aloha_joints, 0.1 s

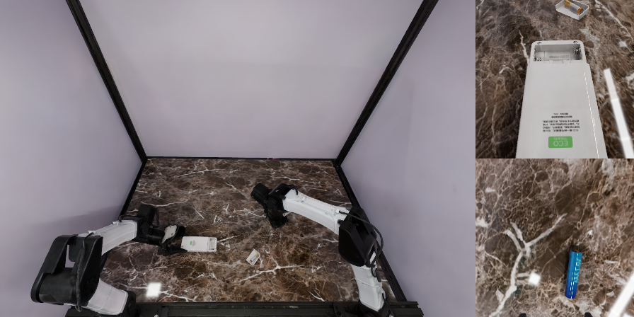R joints 50 125 104 -67 16 113, 330 -128 62, 20 -18 -96, -91 -40 -12, 34. L joints -3 89 38 -34 58 85, 224 244 66, 0 -85 -52, -100 0 -1, 54. Camera -88 60 874, 69 -2 -72, -1 -100 3
[-0.047, 1.551, 0.667, -0.591, 1.012, 1.476, 0.58, 0.870, 2.189, 1.809, -1.177, 0.282, 1.968, 0.36]

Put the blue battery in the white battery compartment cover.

[-0.047, 1.551, 0.667, -0.591, 1.012, 1.476, 0.46, 0.870, 2.208, 1.798, -1.163, 0.285, 1.938, 0.35]
